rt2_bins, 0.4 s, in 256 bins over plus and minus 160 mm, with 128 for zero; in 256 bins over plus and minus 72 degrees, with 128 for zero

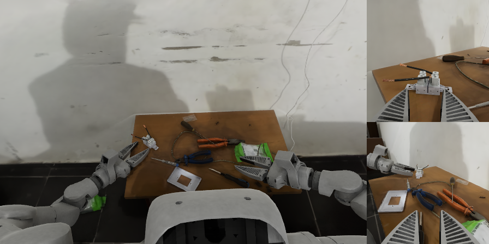R 440 -193 110, 55 73 -40, 81 -58 3, 35. L 607 201 19, 77 -59 -24, -61 -79 -1, 56. Camera -58 24 917, 67 -1 -75, -5 -100 -3

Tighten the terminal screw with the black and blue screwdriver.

0 121 124 135 128 129 129 178 104 150 143 128 128 128 132
